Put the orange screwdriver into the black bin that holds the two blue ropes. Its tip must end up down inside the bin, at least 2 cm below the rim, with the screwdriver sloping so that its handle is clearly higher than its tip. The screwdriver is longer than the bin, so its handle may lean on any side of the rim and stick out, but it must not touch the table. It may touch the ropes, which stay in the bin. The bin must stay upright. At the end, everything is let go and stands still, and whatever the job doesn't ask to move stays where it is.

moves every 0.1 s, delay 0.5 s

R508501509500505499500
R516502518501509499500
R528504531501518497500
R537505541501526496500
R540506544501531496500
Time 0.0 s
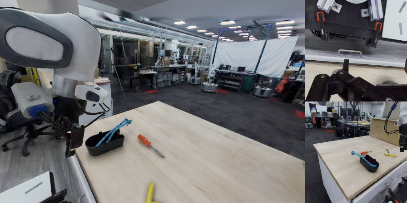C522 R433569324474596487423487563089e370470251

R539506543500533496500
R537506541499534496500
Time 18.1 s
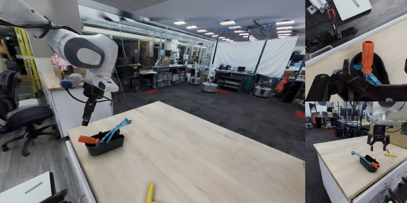C522 R427572366468594490468499595089e388464279

hold
hold
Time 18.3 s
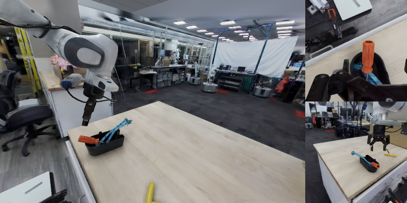C522 R427572366468594489468500595089e388464279

hold
hold
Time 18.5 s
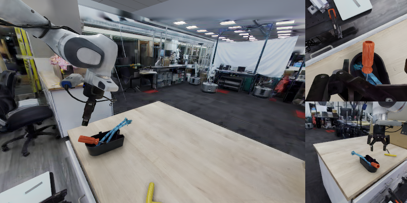C522 R427572366468594489468500595089e388464279

hold
hold
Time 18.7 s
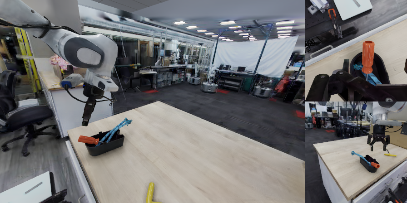C522 R427572366468594489468500595089e388464279

hold
hold
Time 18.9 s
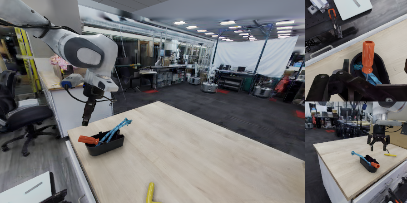C522 R427572366468594489468500595089e388464279

hold
hold
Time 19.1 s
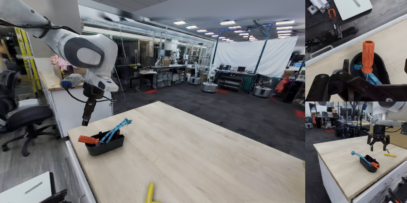C522 R427572366468594489468500595089e388464279

hold
hold
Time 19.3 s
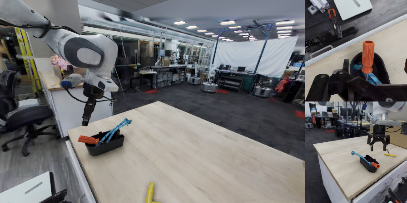C522 R427572366468594489468500595089e388464279

done
